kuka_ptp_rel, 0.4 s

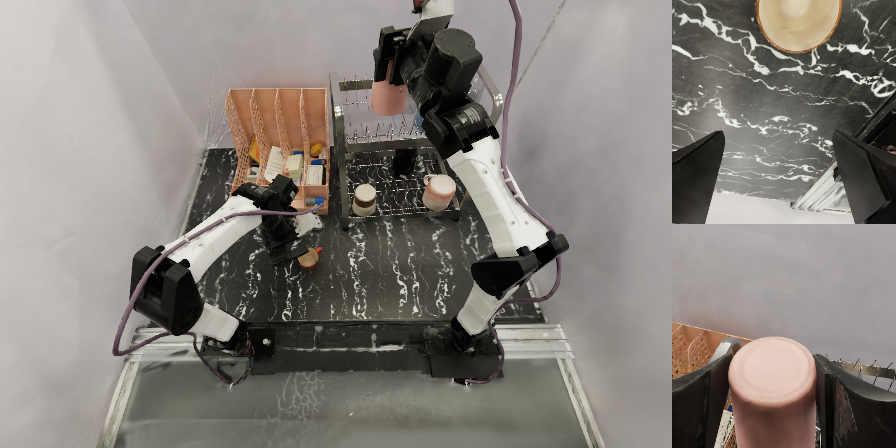R joints 28 102 126 -15 13 -2, 471 -96 536, 95 26 16, 26 -97 1, 64. L joints -27 87 69 -67 6 41, 229 191 121, 5 -14 -99, -94 -35 0, 88. Camera -125 11 849, 51 2 -86, 0 -100 -3

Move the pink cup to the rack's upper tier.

R: PTP_REL {A1 -0.41, A2 -2.58, A3 -13.91, A4 10.24, A5 -1.01, A6 0.49}
R: GRIP(22.7)
L: GRIP(88.3)
